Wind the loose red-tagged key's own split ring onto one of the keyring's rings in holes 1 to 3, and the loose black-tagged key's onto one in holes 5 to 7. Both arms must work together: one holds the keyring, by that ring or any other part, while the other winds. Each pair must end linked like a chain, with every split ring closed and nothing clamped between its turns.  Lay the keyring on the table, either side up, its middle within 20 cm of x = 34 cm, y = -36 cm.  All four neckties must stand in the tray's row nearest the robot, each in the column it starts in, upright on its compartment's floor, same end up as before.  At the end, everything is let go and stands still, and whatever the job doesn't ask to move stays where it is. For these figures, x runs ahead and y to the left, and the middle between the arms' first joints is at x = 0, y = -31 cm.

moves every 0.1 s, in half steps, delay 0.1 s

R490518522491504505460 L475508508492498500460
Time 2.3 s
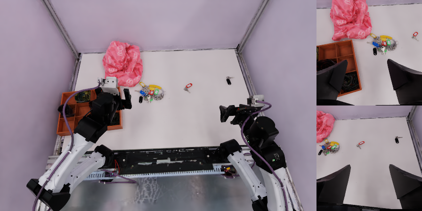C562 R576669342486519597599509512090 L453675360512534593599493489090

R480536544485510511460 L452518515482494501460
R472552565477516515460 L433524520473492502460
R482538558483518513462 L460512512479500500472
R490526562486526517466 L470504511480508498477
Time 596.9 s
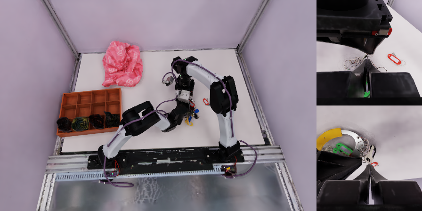C562 R544723387509600499530498595003 L543722383542509590590481460002

R496518495493502498498 L479498513513488542499
R496518493493502498498 L479496513515488541499
R496518493494502500498 L477496513515490541499
R496516495 L479496513515490541499
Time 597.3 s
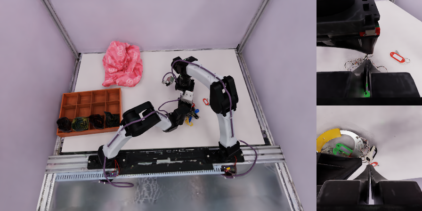C562 R544724387510600499530498595003 L543723383541511591591493460002

R496512495 L477494515515488541499
R496508495 L477490515515488541499
R494504495 L477488515517488541499
R495498497 L478482517518488538499
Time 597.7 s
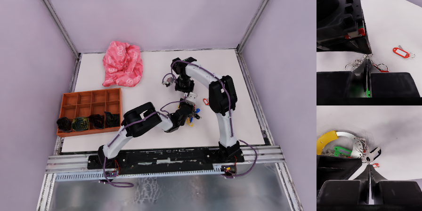C562 R544725386511599497531500595003 L544724382541513590591507458002

R495496497 L478480517518486538499
R495494497 L476480518517486536499
R495494497 L476480518516486531499
R495494497 L474480518513486523499
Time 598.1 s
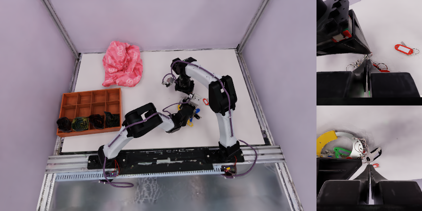C562 R544725386511599497531500595003 L544724382540513591589520458002

R495494497 L474480518509486516499
R495494497 L474480518508486512499
R495496497 L474480518508486512499
R497496497 L474480518507486510499
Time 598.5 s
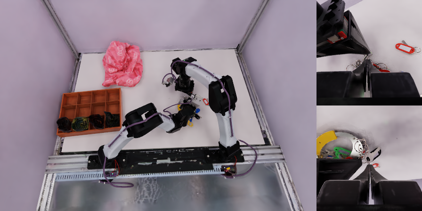C562 R544725386511599497531499595003 L544724382539513591588523459002

R497498497 L474482518507486510499
R497498497 L476482518507486510499
R497498497 L474482518507486510499
R497498497 L476482518507486508499
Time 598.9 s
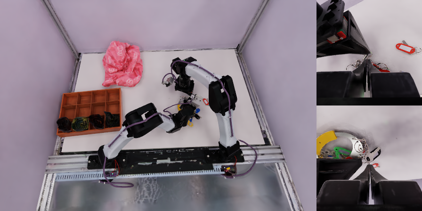C562 R544725386510599497531499595003 L544724382539513591588524459002

R497498497 L476482518507486508499
L477484515506486506499
R501500496 L479484515504488507499
R503502495 L481486514503490503499
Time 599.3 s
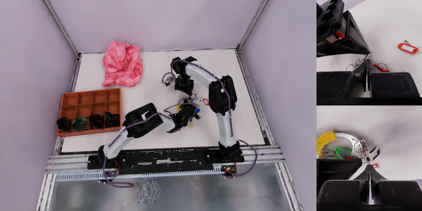C562 R543724387509600497531500595003 L544724383537513592588527461002

R505502494 L483486513502490501499
R505502494 L483488513502492501499
R505502494 L483486513502492501499
R505502494 L483486513502492499499
R505502494 L483486513502490499499
R505502494 L483486513502490499499
R505502494 L483486513502490499499
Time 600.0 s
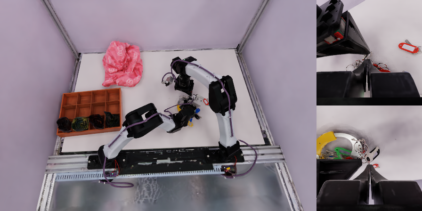C562 R543725387509600497531500595003 L544724383537513592588528461002

R505502494 L483486513502492499499
R505502494 L483486513504492499499
R503500497 L483486513504492499499
R503500497 L483486513503490497499
R503500497 L483486513503490497499
R503500497 L483484513504490501499
R503500497 L483484513506490505499
R503500497499500496498 L481484514507490508499
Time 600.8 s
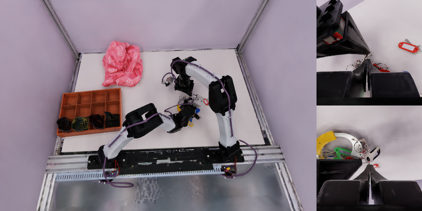C562 R543725386509600497531500595003 L544724382537514592587530461002

R505498496 L481482514507490510499
R505498496 L484482515508490512499
R505498496 L484482515508490512499
R505498496 L484482515508490512499
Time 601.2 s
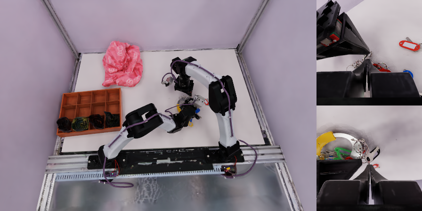C562 R543725386509600497530500595003 L544724382536514592585536461002

R508496498 L482480516510490512499
R508496498 L482480516510490512499
R506496498499500496498 L482480518510490512499
R506496500 L481480518510488512499
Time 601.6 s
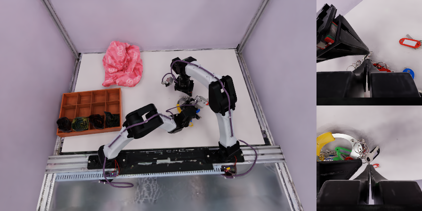C562 R543725386509599496530500595003 L544724382537515592582542460002

R506496500 L481482518510488512499
R506496500 L479482519509488508499
R504496501 L479482519507486504499
R504496501 L479482519506486500499
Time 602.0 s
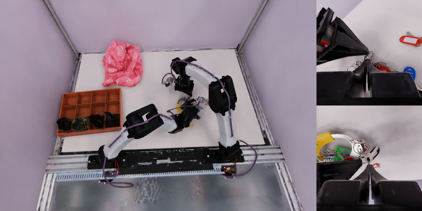C562 R543725386510599496530501595003 L544724382536516592579548461002

R504496501 L479482519506486498499
R505496503 L479482521506486498499
R505496503 L479482521505486496499
R505496503 L479482521505486496499
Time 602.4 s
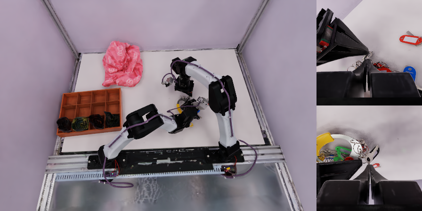C562 R543725386510599496530501595003 L544724382536516592578549461002

R505496503 L479482519507486496499
R505496503 L479482521507486496499
R505496503 L479482521507486496499
R505496503 L479482521506486494499
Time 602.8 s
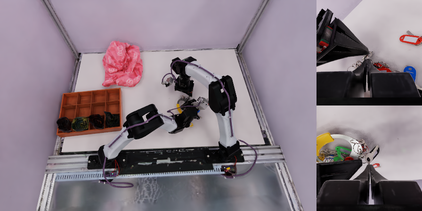C562 R543725386510599496530501595003 L544724382536516592578549461002

R505496503 L479482521505486494499
R505496503 L479482521505486494499
R505496503 L479482521505486494499
R505496503 L477480522501486483499
R505496503 L477480522498486473499
R505496503 L475480522495486464499
R505496503 L475478520493486456499
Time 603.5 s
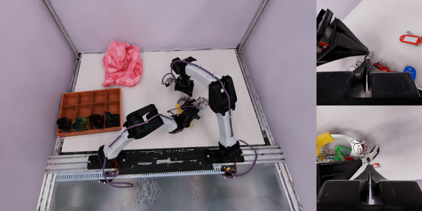C562 R544724386510599496530501595003 L544724381536516592579547461002

R503496503 L473478521489486451499
R501498504 L473476523489488449499
R500498506 L472476525487488450499
R499498509 L471478528487490450499
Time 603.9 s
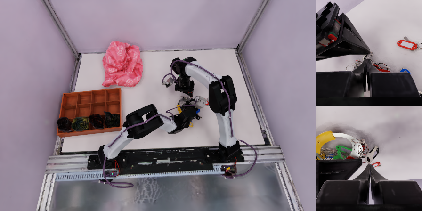C562 R544724385511599495530502595003 L544723381536514592587531461002

R500498508 L473478527487492450499
R500498508 L473478527487492452499
R500498508 L477476526495492470499
R500498508 L478476525501494491499
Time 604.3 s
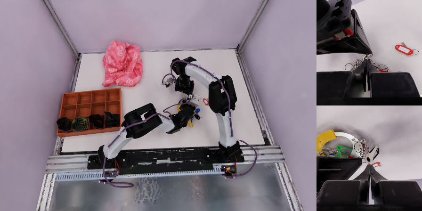C562 R544724385511599495530502595003 L543723381537513592591514461002

R500498508 L480476525507494508499
R500498508 L482476524510494518499
R500498508 L484476524513494528499
R500500506 L484478522514494533499
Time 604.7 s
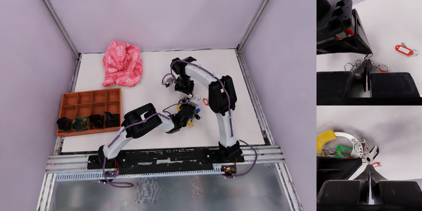C562 R544724385511599496530501595003 L544723382537513592590520461002

R502500506 L486478521515492535499
R499500504 L485480519517492535499
R499500504 L485482519517490535499
R499502504 L483482520519490534499
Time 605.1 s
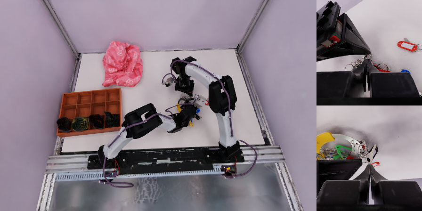C562 R544724385511599496530501595003 L544723382537515592584537460002

L483482520514488525499
L481482518510490514499
L481482518507488504499
L481482518506488500499
